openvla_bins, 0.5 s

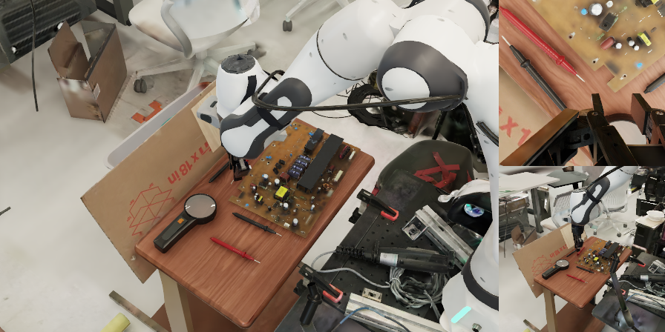R -33 12 1359, -2 63 78, 29 75 -60, 34. Camera 1165, 0 -63 -78

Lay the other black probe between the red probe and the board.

111 104 151 128 83 72 97
